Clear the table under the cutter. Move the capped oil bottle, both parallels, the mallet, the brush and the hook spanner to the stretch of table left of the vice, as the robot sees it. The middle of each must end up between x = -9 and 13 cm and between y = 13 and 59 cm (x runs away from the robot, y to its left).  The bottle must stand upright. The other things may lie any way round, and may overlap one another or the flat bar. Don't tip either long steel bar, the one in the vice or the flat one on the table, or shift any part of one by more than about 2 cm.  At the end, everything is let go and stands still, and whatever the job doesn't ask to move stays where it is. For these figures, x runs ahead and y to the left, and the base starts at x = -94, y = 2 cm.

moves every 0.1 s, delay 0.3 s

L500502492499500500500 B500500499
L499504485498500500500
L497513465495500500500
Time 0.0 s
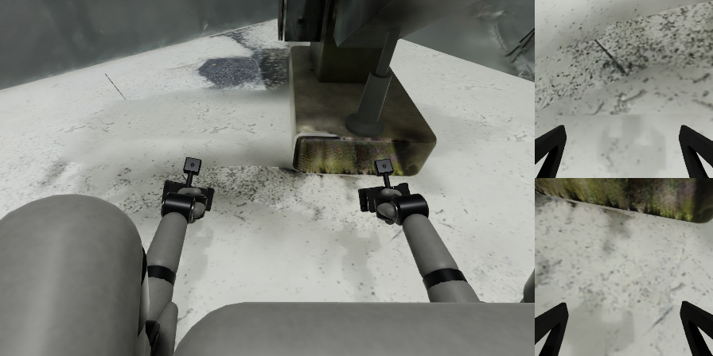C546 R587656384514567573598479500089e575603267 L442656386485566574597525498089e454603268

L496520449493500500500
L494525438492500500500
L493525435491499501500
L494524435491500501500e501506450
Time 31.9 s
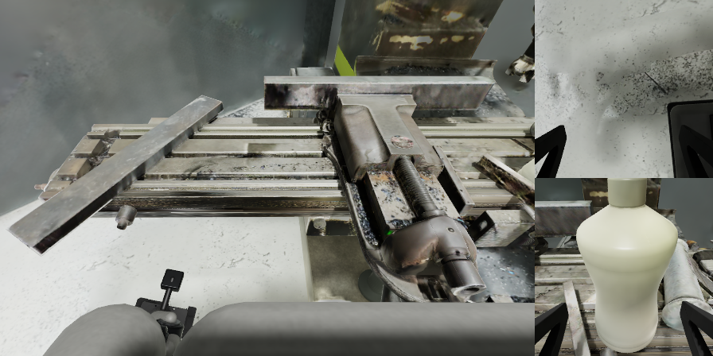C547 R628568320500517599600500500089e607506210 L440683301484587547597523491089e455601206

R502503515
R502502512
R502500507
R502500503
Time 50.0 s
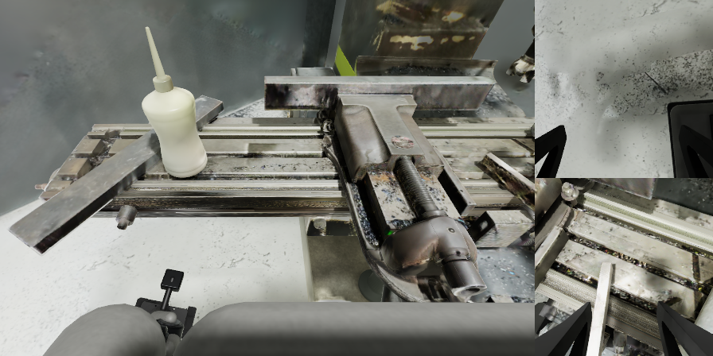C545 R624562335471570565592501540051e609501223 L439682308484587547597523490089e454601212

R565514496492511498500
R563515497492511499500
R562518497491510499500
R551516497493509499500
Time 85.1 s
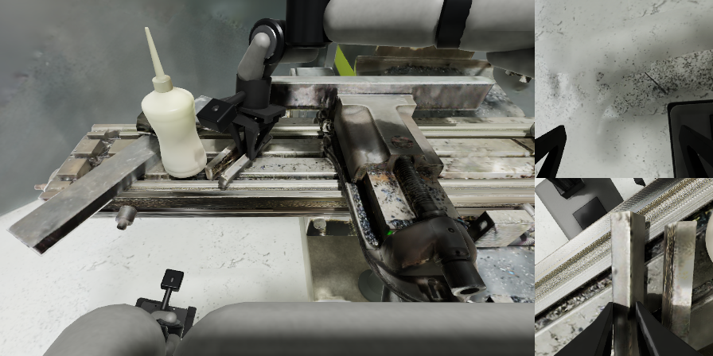C545 R493583345491596474416506554018e569513305 L439682308484587547597523490089e454601212

R501504497495501494490e481493499
R503503497496500495490
R503503496497499497490
R504503497497500498490
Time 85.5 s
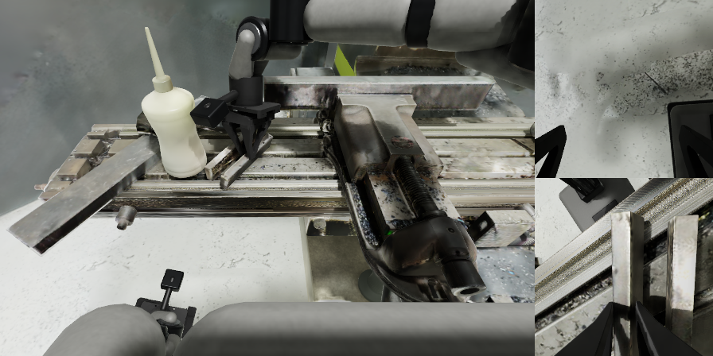C545 R492584345499594467418518554018e562513306 L439682308484587547597523490089e454601212

R504504497
R504504497
R504503497
R503502498
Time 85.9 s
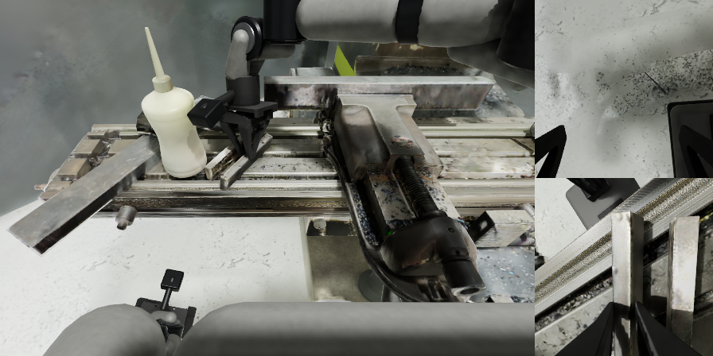C545 R492584345502594466418522553018e559513306 L439682308484587547597523490089e454601212

R502501498
R502501499
R502501499
R502501499
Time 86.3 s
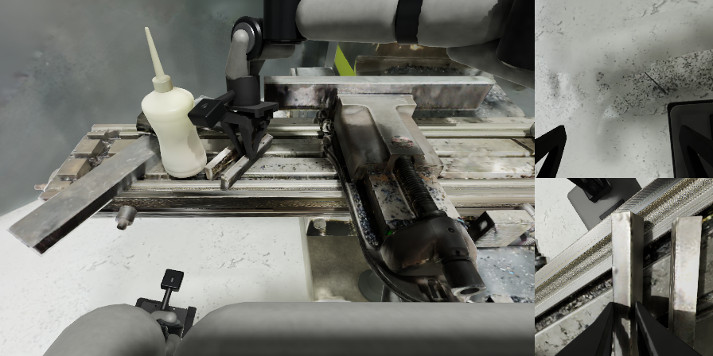C545 R492584345503594465418522553018e559513306 L439682308484587547597523490089e454601212

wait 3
R501500499500500500514
R501500499500500500512
R501500499500500500510
R499498501
R498497501
R499497501
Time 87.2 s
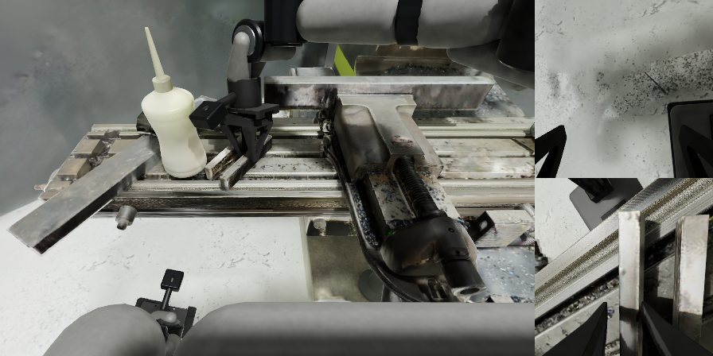C545 R493584345503593464419523553027e559513306 L439682308484587547597523490089e454601212

R499490503
R499484505
R497472509500499500500
R495464512e482483494
R506461509502505502500e497473487
R518463504504511503500
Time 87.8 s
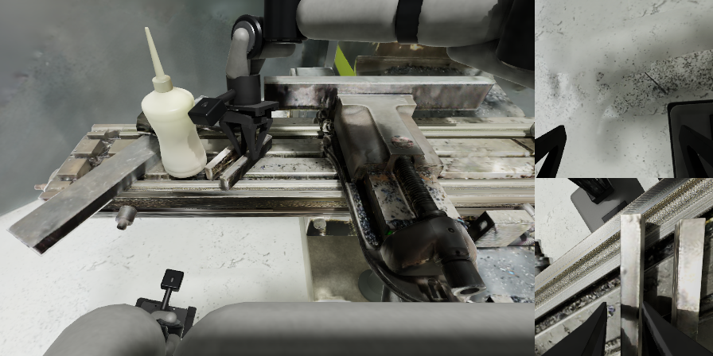C545 R493582345504593463418524552028e559512306 L439682308484587547597523490089e454601212

R542468503505522505500
R559469505506530506500
R569475503506533505500
R569479501506534504500
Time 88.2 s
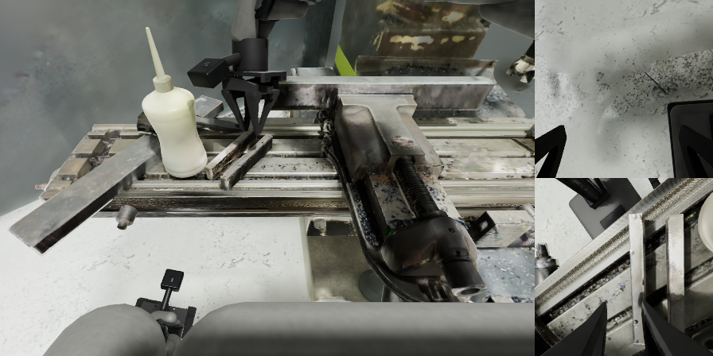C545 R496569347496593464423520560028e561503300 L439682308484587547597523490089e454601212

R568485498505533504500e541477450
R567486497505533504500
R567487498505533503508
R566488498506532503508
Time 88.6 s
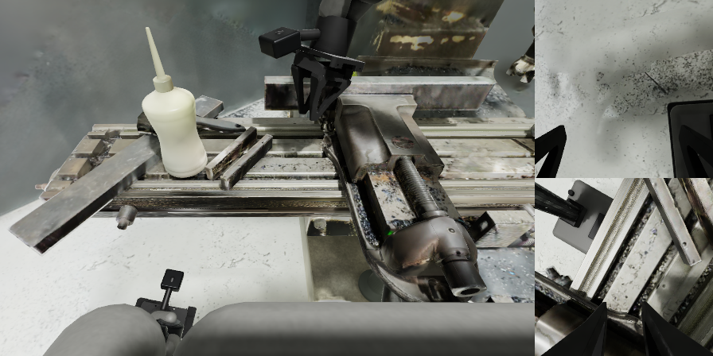C545 R522562347477594476456511589028e582493285 L439682308484587547597523490089e454601212

R567493497506532502515
R567495496506533502511
R565498497506533502516
R564501497506532501511
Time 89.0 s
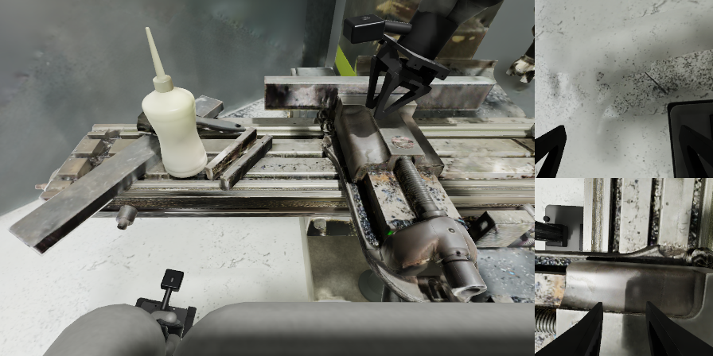C545 R548559346466594495499505600036e594489266 L439682308484587547597523490089e454601212

R564507496506532500516
R562511495506532500511
R562513495505532499516
R562514495505532499511
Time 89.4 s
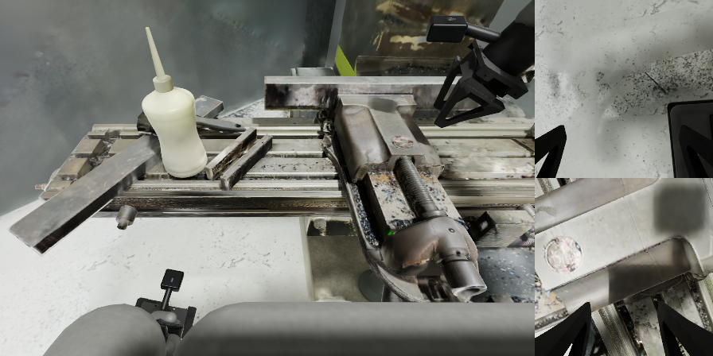C545 R574561345468593518543497590055e601491252 L439682308484587547597523490089e454601212

R563516495505532498512
R567519492504533498507
R567515494504533497500
R565509496503533497500
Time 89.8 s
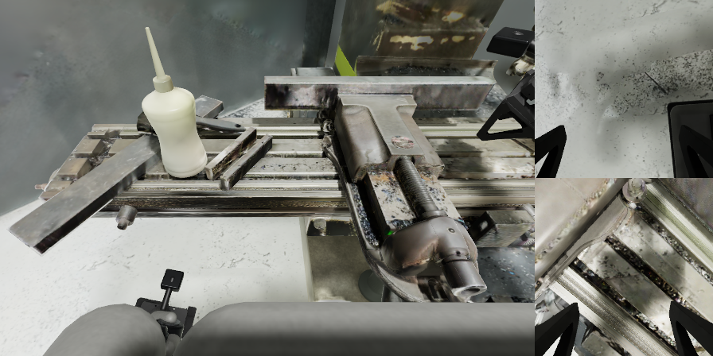C545 R598565344481591538577490563073e605494244 L439682308484587547597523490089e454601212

R563502499502532496500
R561496502503532496500
R551493504502527496500e505504516
R540495504501521497500
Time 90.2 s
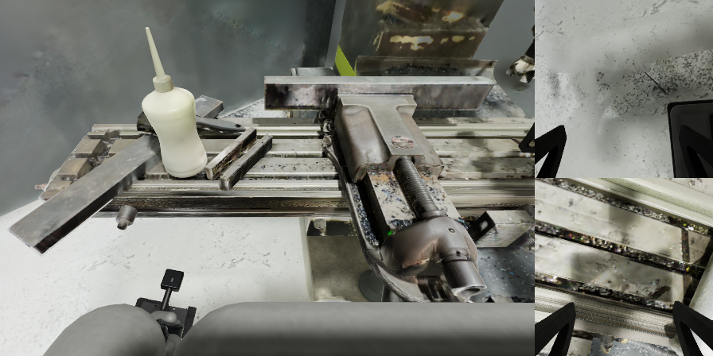C545 R624571343504589546597485521078e608497244 L439682308484587547597523490089e454601212

R526498502500514498500
R521500498499510498500
R507499501499504499500
R501496503
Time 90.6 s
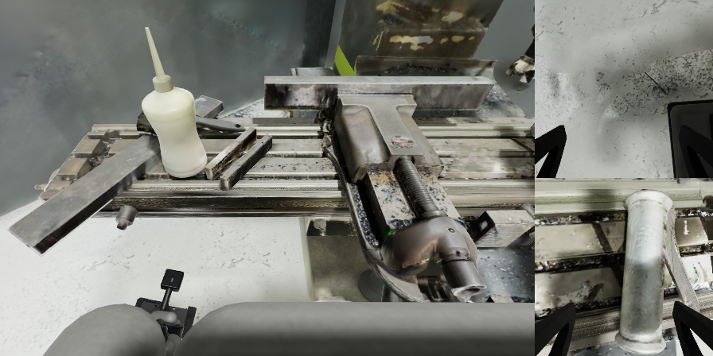C545 R643568345524586545597480486078e609499249 L439682308484587547597523490089e454601212

R499497502
R500497501
R500497501
R500497501
